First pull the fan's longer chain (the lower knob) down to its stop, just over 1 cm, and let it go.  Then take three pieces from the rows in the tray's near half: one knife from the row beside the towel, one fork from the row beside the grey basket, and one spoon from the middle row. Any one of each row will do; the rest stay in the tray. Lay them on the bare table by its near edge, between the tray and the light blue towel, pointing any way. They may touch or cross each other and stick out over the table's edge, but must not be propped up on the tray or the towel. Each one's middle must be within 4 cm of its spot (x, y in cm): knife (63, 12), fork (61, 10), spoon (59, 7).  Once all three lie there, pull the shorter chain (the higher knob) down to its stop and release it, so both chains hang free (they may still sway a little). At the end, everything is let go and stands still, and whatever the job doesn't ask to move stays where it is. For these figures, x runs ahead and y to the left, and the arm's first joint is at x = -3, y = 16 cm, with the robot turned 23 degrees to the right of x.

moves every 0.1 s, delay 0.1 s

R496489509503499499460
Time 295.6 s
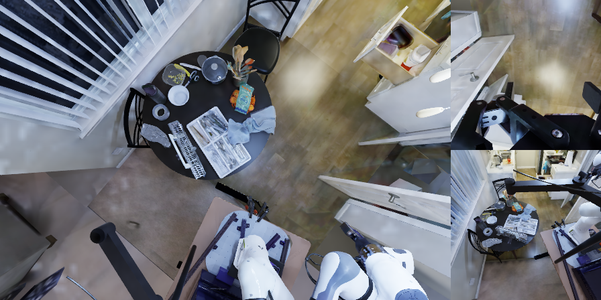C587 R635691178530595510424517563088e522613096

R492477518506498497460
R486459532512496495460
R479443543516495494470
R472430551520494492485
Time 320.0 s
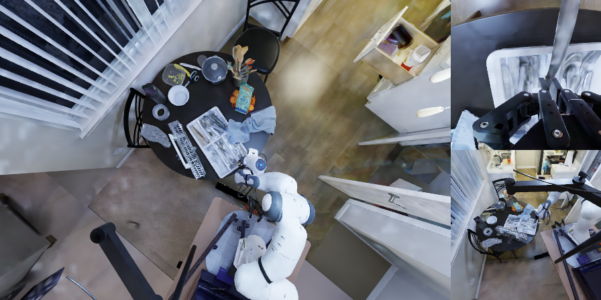C587 R531846254475596510417484447011e566687201

R498503503
R498503503
R498503503
R498504503
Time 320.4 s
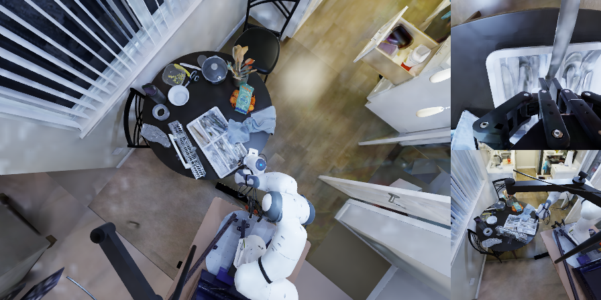C587 R531846254475596510416484448011e566687201

R498504503
R499503502
R500502502
hold
hold
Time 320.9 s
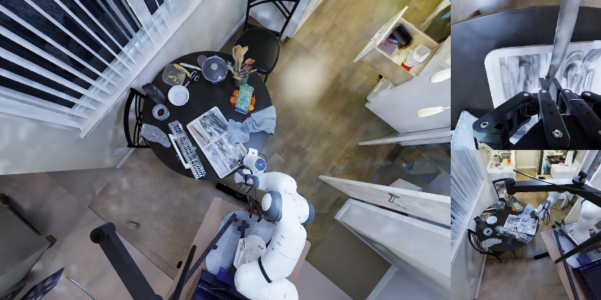C587 R531847254475596511416484448011e566688201

hold
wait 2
R504488500503502502490
R508477501506505504490
R516473506508514505490
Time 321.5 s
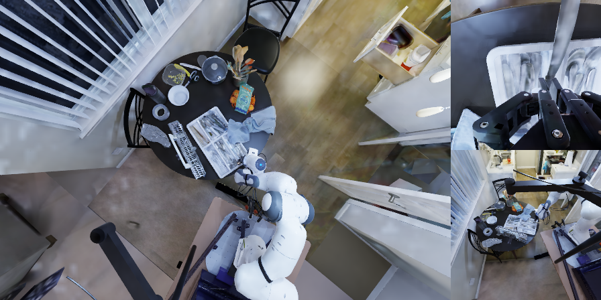C587 R531846256474596514415485449011e568688201

R524472507507521506490
R530478512504530505490
R532484516502536504490
R532489520500540503490
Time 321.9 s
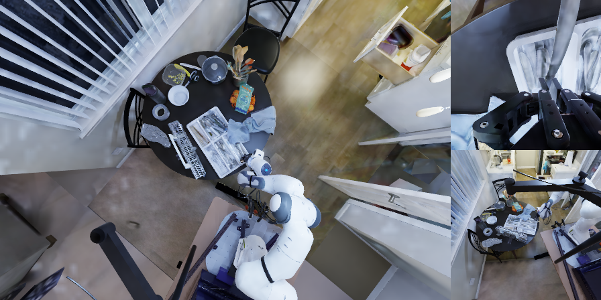C587 R540841262475592529405483472011e573688199

R529492522500541503490
R528495524500542503490
R529497526500542502490
R530499528501543502490
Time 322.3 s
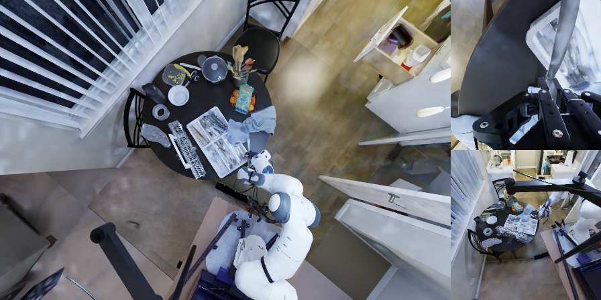C587 R549838269485591539403478514011e571688200

R532501528501543501490
R534503528501543501490
R536504529502543500490
R536503531502543500490
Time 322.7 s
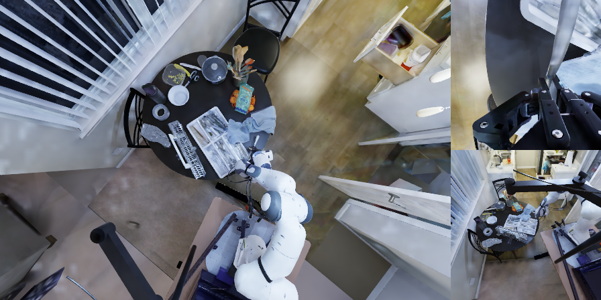C587 R557838276498591542417475550011e563689202

R536503532502543500490
R531513533502540500490
R527522535503537501490
R513534530504524500490
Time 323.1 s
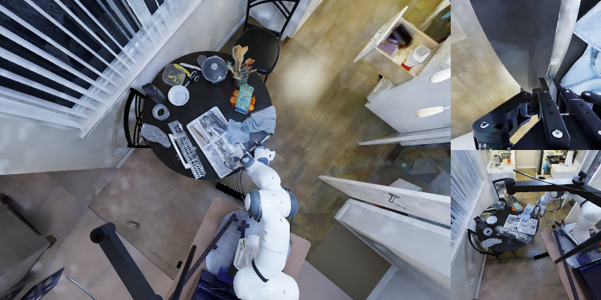C587 R570841283517592537453475584011e546696204

R501544525504512498490
R496545516504505498490
R498540511503502498490
R499527512503501499490
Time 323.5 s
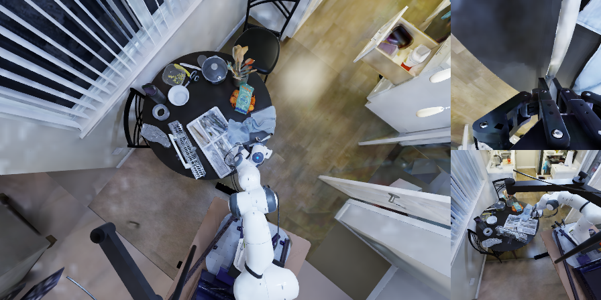C587 R570852286521591536461474588011e533709202

R498516514
R496504516
R495498514
R494496511
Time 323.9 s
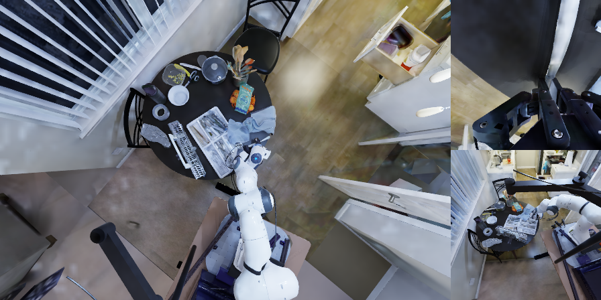C587 R571859286523590537461473588011e532719198

R494496509
R495496508
R496496507
R497496506
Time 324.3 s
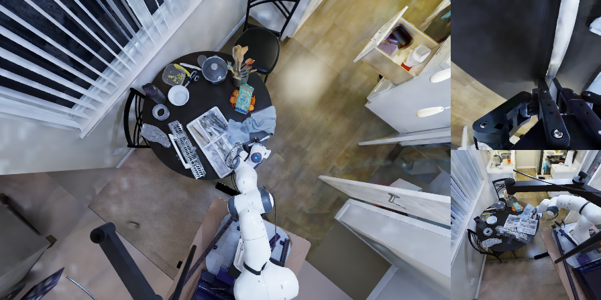C587 R570858288522590537462472588011e531720198

R499497504
hold
R503500500
R503501499
